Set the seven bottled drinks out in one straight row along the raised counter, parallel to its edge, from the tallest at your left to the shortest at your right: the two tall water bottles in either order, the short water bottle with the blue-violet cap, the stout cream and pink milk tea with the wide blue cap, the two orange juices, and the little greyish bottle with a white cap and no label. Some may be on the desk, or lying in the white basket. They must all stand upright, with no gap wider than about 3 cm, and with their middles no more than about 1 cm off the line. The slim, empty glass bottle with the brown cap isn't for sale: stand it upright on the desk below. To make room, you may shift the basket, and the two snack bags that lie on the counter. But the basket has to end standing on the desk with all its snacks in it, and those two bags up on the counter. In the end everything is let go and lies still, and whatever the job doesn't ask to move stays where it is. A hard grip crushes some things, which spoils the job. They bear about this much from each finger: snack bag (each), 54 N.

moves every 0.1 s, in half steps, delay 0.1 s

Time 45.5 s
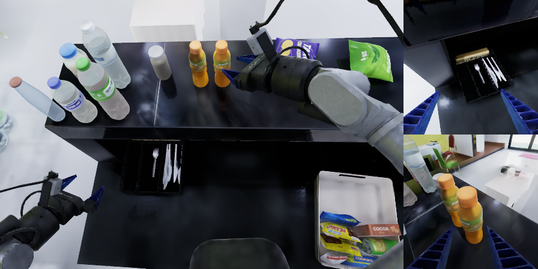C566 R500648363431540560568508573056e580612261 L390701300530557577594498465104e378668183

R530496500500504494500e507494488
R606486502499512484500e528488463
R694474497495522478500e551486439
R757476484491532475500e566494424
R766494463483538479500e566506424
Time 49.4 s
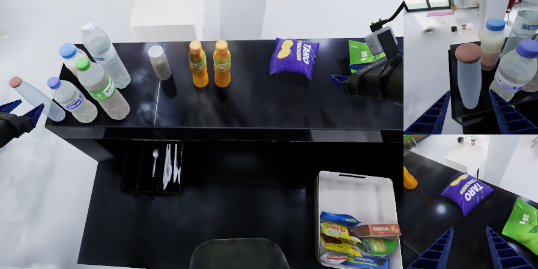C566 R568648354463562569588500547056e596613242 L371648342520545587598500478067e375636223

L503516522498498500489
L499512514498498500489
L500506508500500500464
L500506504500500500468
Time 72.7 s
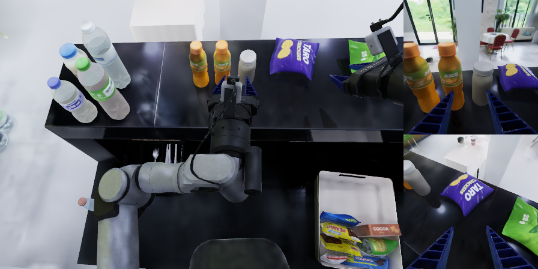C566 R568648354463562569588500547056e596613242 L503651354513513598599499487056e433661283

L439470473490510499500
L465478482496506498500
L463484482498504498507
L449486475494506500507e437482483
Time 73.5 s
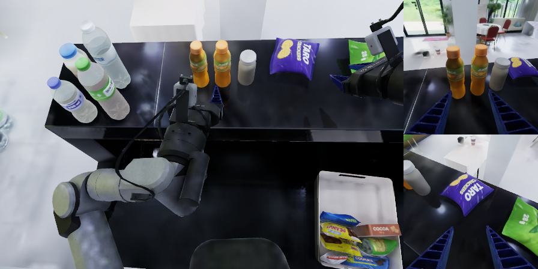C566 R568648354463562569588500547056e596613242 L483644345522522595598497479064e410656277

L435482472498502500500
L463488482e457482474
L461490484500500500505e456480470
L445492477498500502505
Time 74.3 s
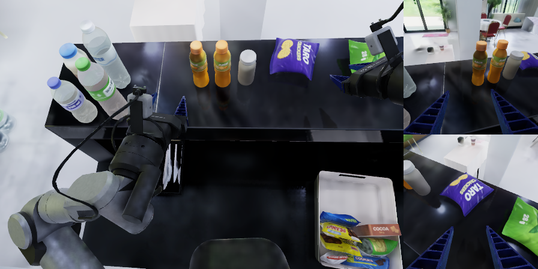C566 R568648354463562569588500547056e596613242 L462641337522526594598496478073e391653264

L431490480498496502500
L461494486
L457492490498496500500
L441494487494494502500
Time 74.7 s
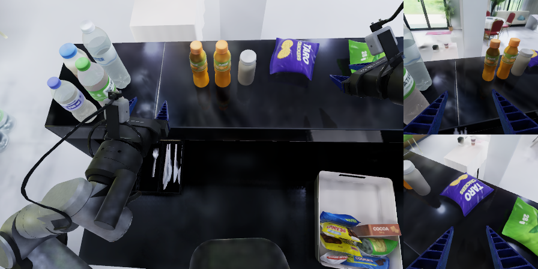C566 R568648354463562569588500547056e596613242 L451640333520528594598497480075e384652256

L429490486496490502500
L458494492
L456494494498494500500
L438494491494492502500
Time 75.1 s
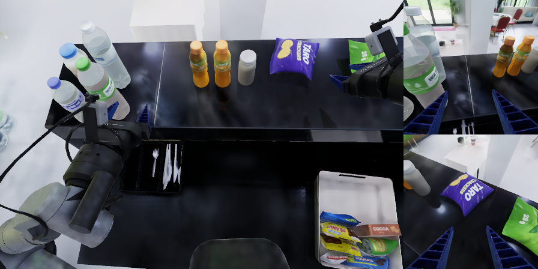C566 R568648354463562569588500547056e596613242 L440639331515532594599497486075e379650248

L426492490494490502500
L456496494496494500500
L456496496496492500500
L438496493494490502500
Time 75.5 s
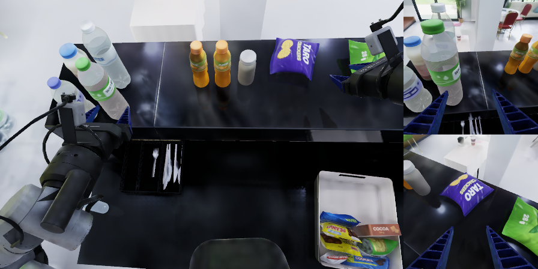C566 R568648354463562569588500547056e596613242 L428638329509536593600498491075e376650241

L424494492494486502500
L454496495496492500500
L456498496496492500500
L438498495496488502500
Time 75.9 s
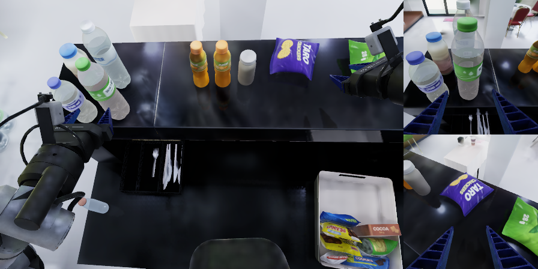C566 R568648354463562569588500547056e596613242 L416638328502539592600499499075e375650237

L432498494494486502500
L454496495496490500500e493490476
L462496496498492500500e493490476
L462500496498492500500
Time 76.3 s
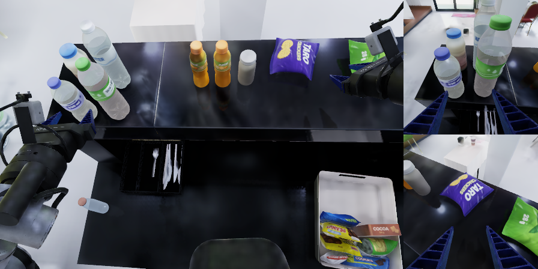C566 R568648354463562569588500547056e596613242 L406638327494542591600500506075e374649234

L464500496498494500500
L472498498498494500500
L478500501e497492486
L480500499498496500500
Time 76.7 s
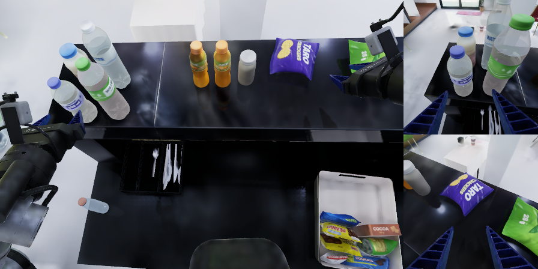C566 R568648354463562569588500547056e596613242 L400638327491544590599500510075e373649233

L482500497
L488498499
L490498499500498500500
L490500499
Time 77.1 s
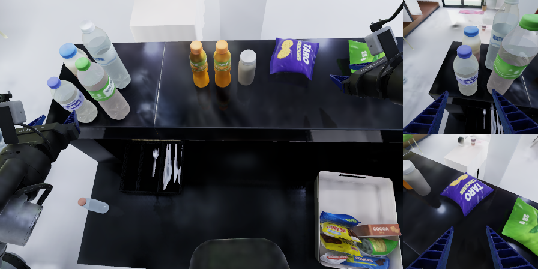C566 R568648354463562569588500547056e596613242 L397638326489545589599500512075e373648231

L488500499500496500500
L488500499e499492488
L494500500e499492490
hold
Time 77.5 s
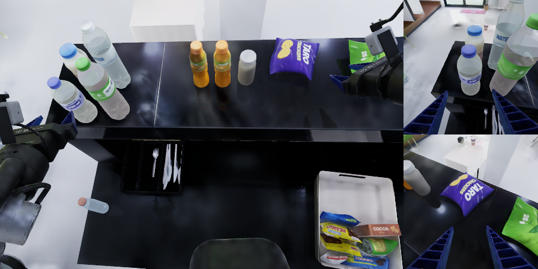C566 R568648354463562569588500547056e596613242 L395638326488545589599500513075e373648230

hold
hold
L497506516500500500507
L494512532498502500507
L491522546498500500505
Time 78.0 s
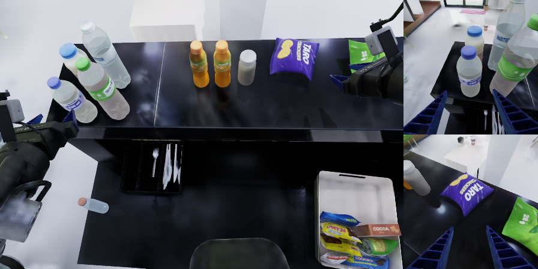C566 R568648354463562569588500547056e596613242 L395639329489545589599500513081e373646230

L491528554
L489530553
L489528551
L492522544
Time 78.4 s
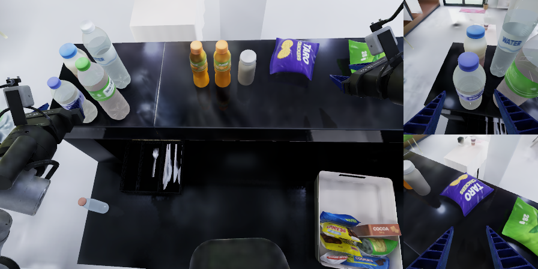C566 R568648354463562569588500547056e596613242 L393645341488545588599500513082e374644231

L494520536
L499514524500502500496
L499508516
L499504510500500500468
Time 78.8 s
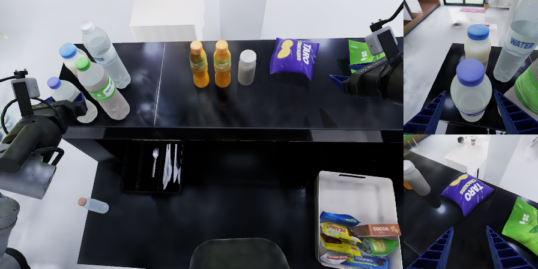C566 R568648354463562569588500547056e596613242 L392647346488545588599500513079e375645235

L502504506500500500469
L502502504500500500482
L500502502500500500488
L500494502500500498488
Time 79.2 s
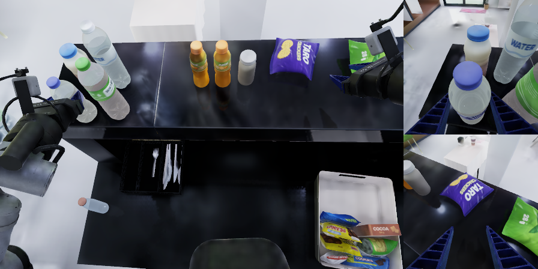C566 R568648354463562569588500547056e596613242 L393647346488545589599500513061e375646236

L500486502498500500488
L502464502
L504446502
L504460502
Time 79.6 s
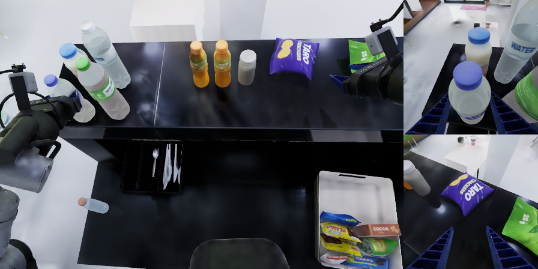C566 R568648354463562569588500547056e596613242 L392644346488547587599501513061e376645239

L502484502
L502496502
L502494502
L502494502
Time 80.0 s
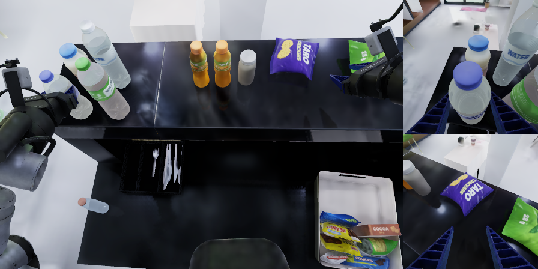C566 R568648354463562569588500547056e596613242 L392641347488547588599500513061e377645240

L502494502
L502496500
L500496500
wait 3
L507494486
L511490475
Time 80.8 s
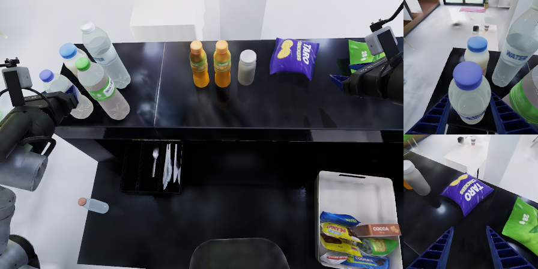C566 R568648354463562569588500547056e596613242 L393640346488546588599500513061e377644240

L524480457498502500490
L531476446
L524476459498502500490
L530480464
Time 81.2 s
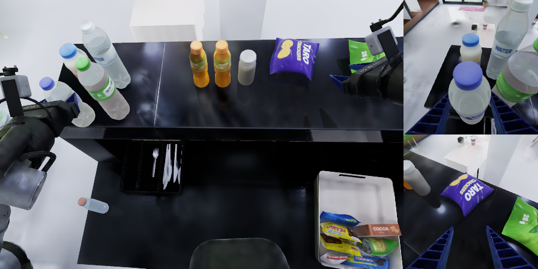C566 R568648354463562569588500547056e596613242 L398636337489547587599500512061e376641237

L544480456
L553478453498502500490
L531488474
L541494484
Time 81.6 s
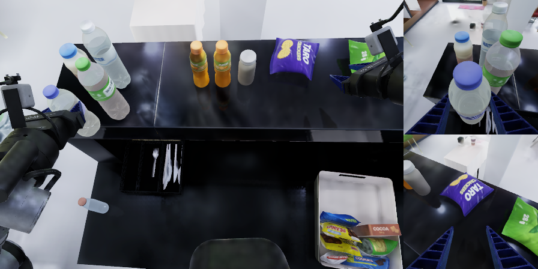C566 R568648354463562569588500547056e596613242 L406632329490548587599500511061e378638238

L559500481500502500490e513484517
L559494485e512480509
L554500497
L564506509500500498490
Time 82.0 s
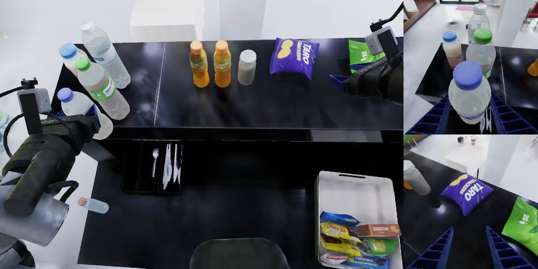C566 R568648354463562569588500547056e596613242 L417631326490547587599500512061e381636243

L571510514
L563508523502496500490e534480542
L560510533502494500490e540476540
L558512537502494502490
